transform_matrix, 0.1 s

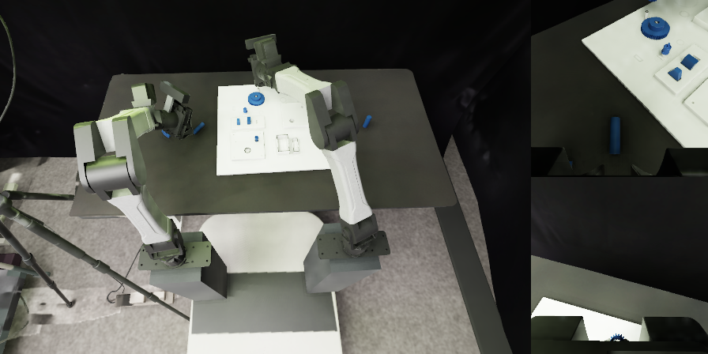R 586 -18 78, 80 22 -55, 26 -97 -1, 12. L 402 234 49, 55 -47 -69, -64 -77 1, 29. Camera -192 2 830, 46 -2 -89, -6 -100 -1
right matrix: 0.537 0.262 0.802 0.586 0.138 -0.965 0.223 -0.018 0.832 -0.009 -0.555 0.078; gripper: 0.012
left matrix: 0.531 -0.641 0.555 0.402 -0.435 -0.768 -0.470 0.234 0.727 0.008 -0.686 0.049; gripper: 0.029

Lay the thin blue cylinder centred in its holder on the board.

right matrix: 0.555 0.255 0.792 0.587 0.143 -0.967 0.211 -0.015 0.819 -0.004 -0.573 0.060; gripper: 0.000
left matrix: 0.524 -0.637 0.565 0.403 -0.434 -0.771 -0.467 0.235 0.733 -0.001 -0.680 0.053; gripper: 0.030
